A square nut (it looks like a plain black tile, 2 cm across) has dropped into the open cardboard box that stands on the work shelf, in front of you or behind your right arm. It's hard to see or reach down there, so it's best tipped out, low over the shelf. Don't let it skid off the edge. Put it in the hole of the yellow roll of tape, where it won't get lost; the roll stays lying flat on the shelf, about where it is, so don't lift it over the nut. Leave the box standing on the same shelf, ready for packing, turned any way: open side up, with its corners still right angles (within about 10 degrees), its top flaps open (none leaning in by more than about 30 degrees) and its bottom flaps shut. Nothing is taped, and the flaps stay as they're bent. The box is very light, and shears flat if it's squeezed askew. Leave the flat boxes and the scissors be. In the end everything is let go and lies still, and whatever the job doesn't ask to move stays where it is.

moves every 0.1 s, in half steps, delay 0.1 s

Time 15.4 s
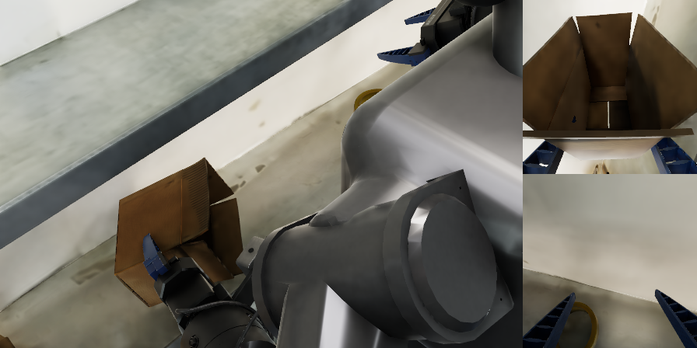C551 R556667461432557546554497584101e634654379 L470674358453531582539591488083e505622242

L494492500493496533500
L496494499490496533500
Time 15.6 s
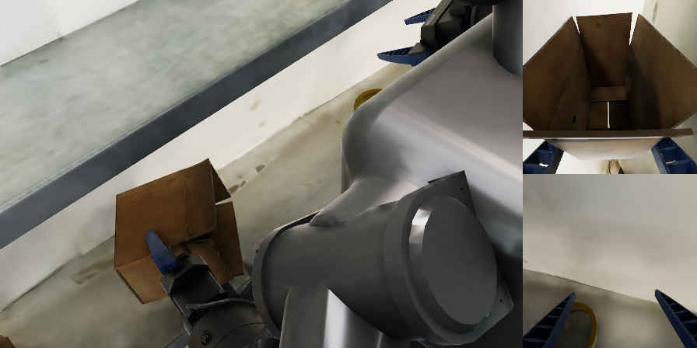C551 R556667461432557546554497584101e634654379 L469673358448527581527595485083e508625242

L496492499490496533500
L494492500490496533500
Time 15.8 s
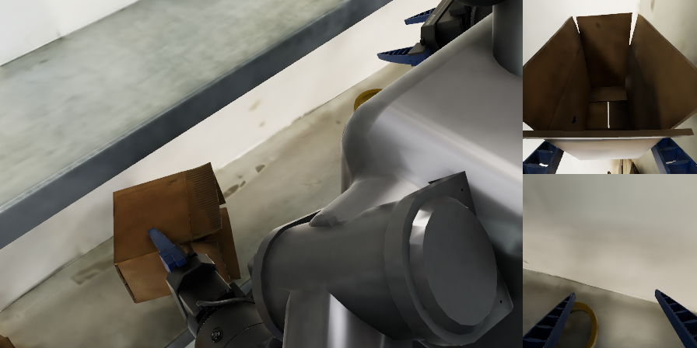C551 R556667461432557546554497584101e634654379 L469672357444524579515597481083e511628243

L494494500490496533500
L494492500490496533500
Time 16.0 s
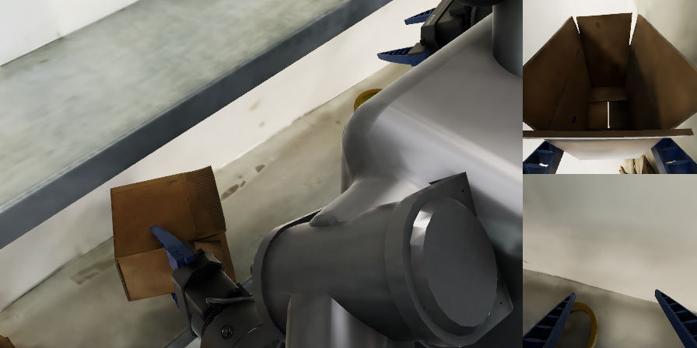C551 R556667461432557546554497584101e634654379 L468672357440520578503597477083e514630244

L496492499491496535500
L496492499490496531500
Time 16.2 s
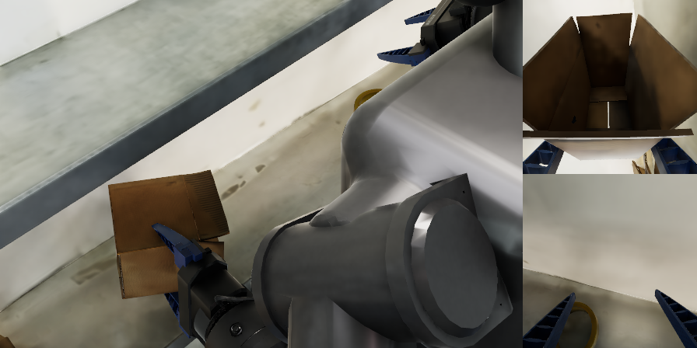C551 R556667461432557546554497584101e634654379 L467671357437515576491596474083e516632245

L497492500486498528500
L497488500486500525500
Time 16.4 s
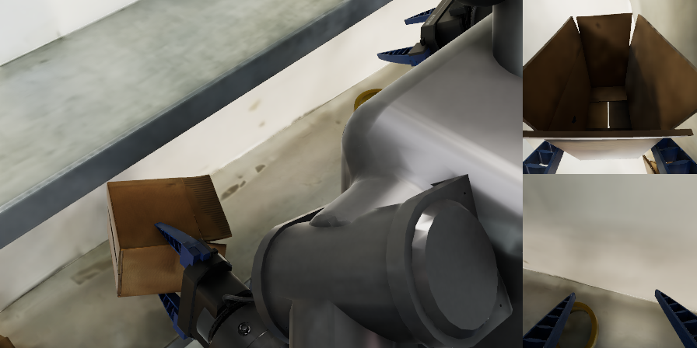C551 R556667461432557546554497584101e634654379 L467670357435512575481593469083e517634246

L499488502485502521500
L499486502483502520500
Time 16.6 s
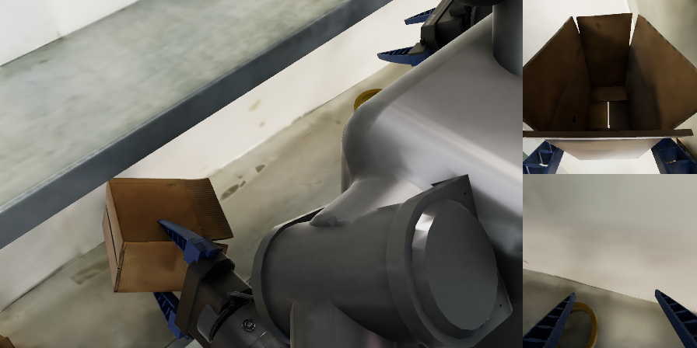C551 R556667461432557546554497584101e634654379 L467669357435511575473589463083e518634246

L500484500484502518500
L500484500484502518500
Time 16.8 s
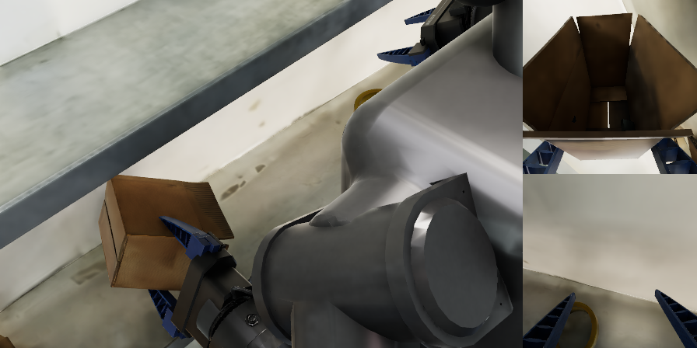C551 R556667461432557546554497584101e634654379 L467667357434511575466584458083e519633246

L500482500483504520500
L500482500484504518500
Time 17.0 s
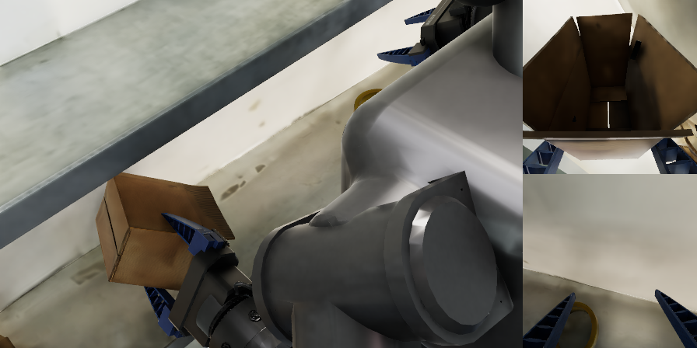C551 R556667461432557546554497584101e634654379 L467666357435511575460579453083e520633246

L500484500484502518500
L500488500486502517500
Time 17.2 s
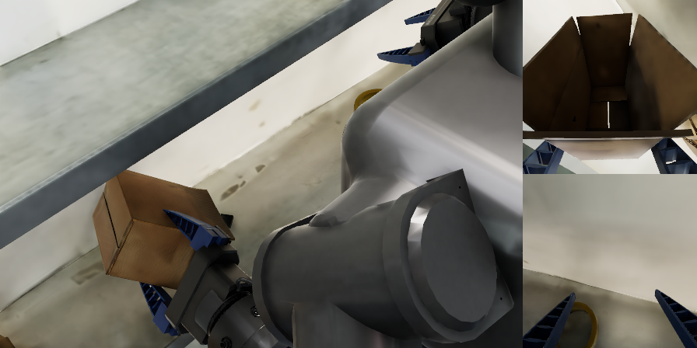C551 R556667461432557546554497584101e634654379 L467664357435511575454572449083e521632245

L497490500490502512500
L497494500495500506500
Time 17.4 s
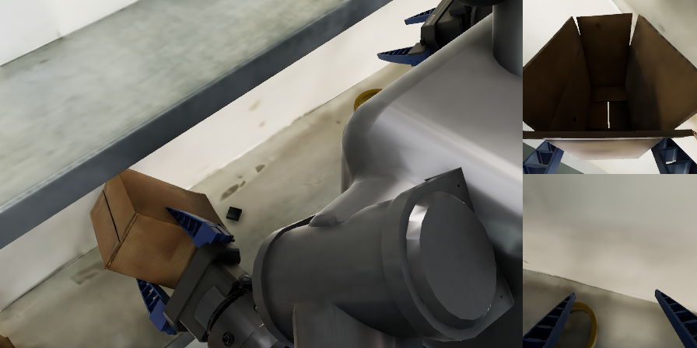C551 R556667461432557546554497584101e634654379 L467663357435511575450568446083e522632245

L500498500
hold
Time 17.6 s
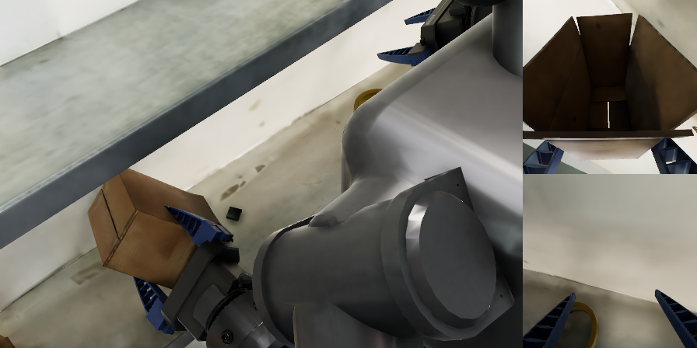C551 R556667461432557546554497584101e634654379 L466663357434511575449567446083e522632245

hold
hold
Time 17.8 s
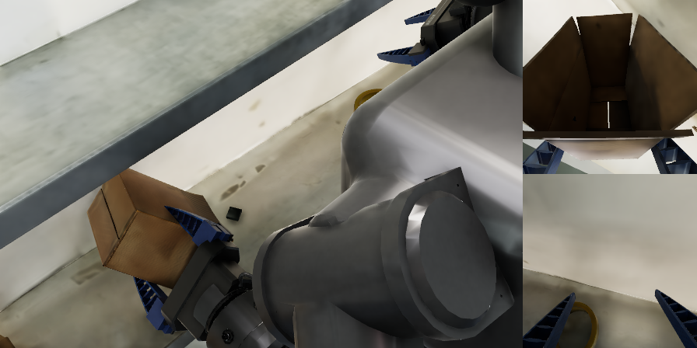C551 R556667461432557546554497584101e634654379 L466663357434511575449567446083e522632245

R498500496500498500500 L500500500514498483500
R498502490498494499500 L500500500529496467500
R496502483498490496492 L500498500544494448500
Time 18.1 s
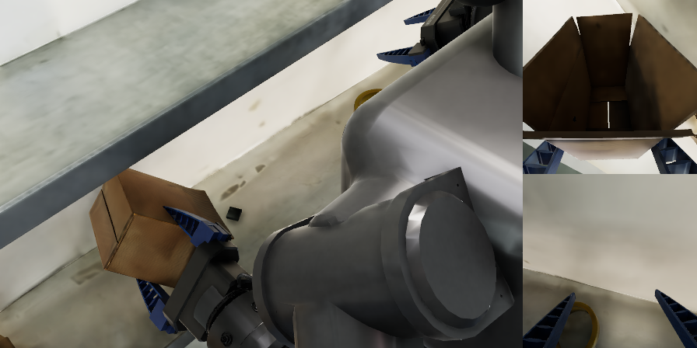C551 R555666460431557544552498585101e635654379 L467663357435511575460578453083e522632245

R496504480498488496492e529480512 L502498501556492438500
R494502479498488496491e532476512 L502498501557490433500
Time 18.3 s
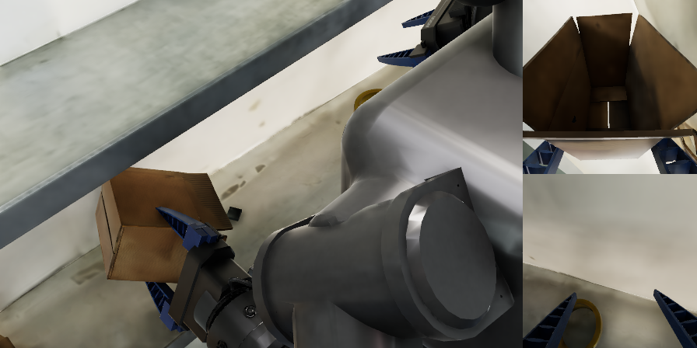C551 R555666458429558541549497587094e637653380 L467663357435511575482594471083e521631245

R496506478497488495494 L502498501557490433500
R494504476498486496492 L499496502551492441500
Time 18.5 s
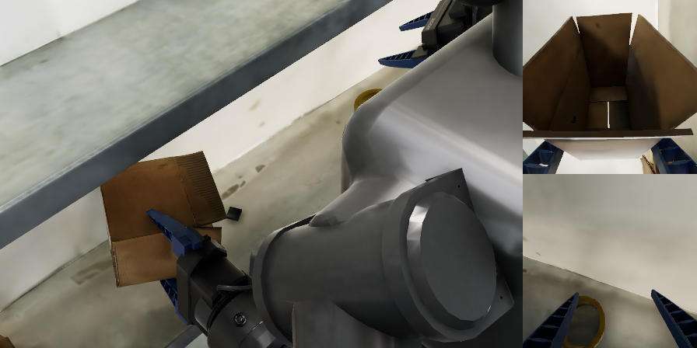C551 R554667456429559538545497589089e639651382 L467663357435512575509599492083e520631245

R494504476498486496494 L499498502543494450500
R496506478498488496491 L498502499526496467500
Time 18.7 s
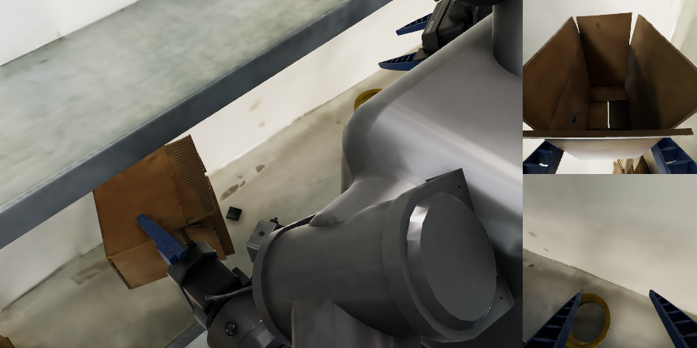C551 R554667454428560534541497591084e640650383 L467663358435512575528596509083e519631245

R494504476498488496494e525478514 L495508496510500479500
R494504476497488495492e528474519 L494516495508502472500
